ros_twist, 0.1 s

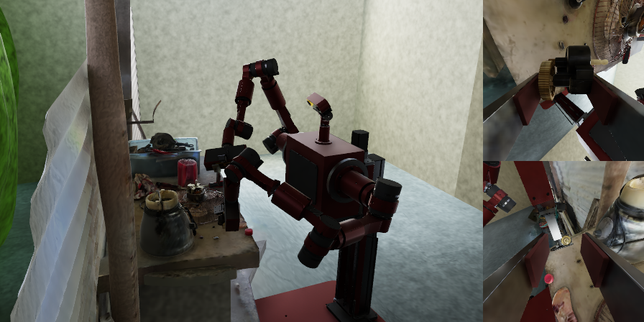R 487 66 209, 38 79 -47, 84 -52 -19, 36. L 513 191 112, -16 -55 -82, -23 -78 58, 49. Base. Head -12 35. Camera 1010 1529 848, -35 -87 -34, -93 38 0

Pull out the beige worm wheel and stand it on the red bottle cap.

right_twist: {linear: {x: 0.024, y: 0.114, z: -0.029}, angular: {x: 0.02, y: -0.01, z: 0.06}}
right_gripper: {position: 0.034}
left_twist: {linear: {x: -0.041, y: 0.018, z: 0.037}, angular: {x: -0.80, y: 0.21, z: 0.05}}
left_gripper: {position: 0.025}
cmd_vel: {linear: {x: 0.000, y: 0.000}, angular: {z: 0.00}}
head: {pan: 0.00, tilt: 0.00}
